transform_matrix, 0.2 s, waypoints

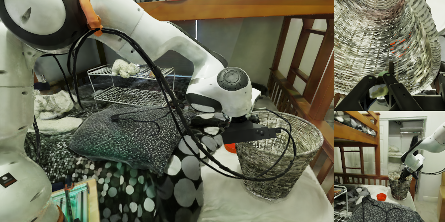R 698 46 220, 51 30 -81, -78 55 -29, 48. Camera 233 -357 629, 32 81 -48, 92 -39 -5
matrix: -0.362 -0.781 0.509 0.698 -0.778 0.554 0.296 0.046 -0.513 -0.289 -0.808 0.220; gripper: 0.048

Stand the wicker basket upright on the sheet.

matrix: -0.367 -0.783 0.501 0.697 -0.779 0.554 0.294 0.046 -0.508 -0.283 -0.814 0.215
